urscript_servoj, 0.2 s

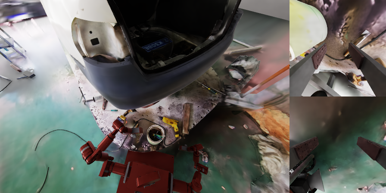R joints 140 -59 -101 -102 50 140 25, 376 -400 -307, 2 2 -100, 2 -100 -2, 94. L joints -89 81 61 -82 2 -82 -43, 377 171 120, 22 -25 -94, -22 93 -30, 50. Torso joints 0. Base. Head 28 24. Camera 177 53 1093, 53 12 -84, 22 -98 -1
servoj([2.4406, -1.0313, -1.7621, -1.7724, 0.8804, 2.4411, 0.4363]) # right
rq_move(0) # right
servoj([-1.5458, 1.4058, 1.0609, -1.4380, 0.0417, -1.4396, -0.7465]) # left
rq_move(119) # left
set_torso([0.000])
set_base([0.000, 0.000, 0.0000])
set_head([0.4870, 0.4191])

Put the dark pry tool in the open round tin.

servoj([-1.5649, 1.3650, 1.0584, -1.5462, 0.1124, -1.3891, -0.5763]) # left
set_base([0.000, 0.000, 0.0004])
set_head([0.4854, 0.4177])
